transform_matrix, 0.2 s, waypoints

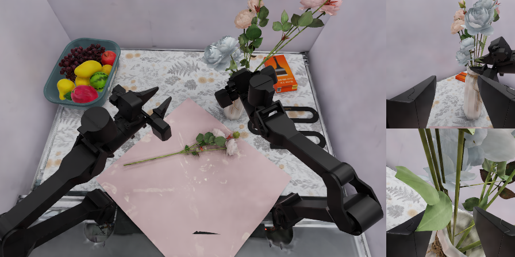R 407 -133 265, 95 19 -24, 28 -87 41, 40. L 259 97 344, 77 -64 -1, -64 -77 0, 44. Camera -94 11 845, 46 0 -89, 3 -100 1
right matrix: 0.132 0.278 0.951 0.407 0.459 -0.868 0.190 -0.133 0.878 0.412 -0.242 0.265; gripper: 0.040
left matrix: 0.003 -0.636 0.772 0.259 -0.008 -0.772 -0.636 0.097 1.000 -0.004 -0.007 0.344; gripper: 0.044

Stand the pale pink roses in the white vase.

right matrix: 0.140 0.281 0.949 0.370 0.445 -0.875 0.194 -0.139 0.885 0.395 -0.247 0.263
left matrix: 0.014 -0.605 0.796 0.240 -0.008 -0.796 -0.605 0.124 1.000 0.002 -0.016 0.342; gripper: 0.045
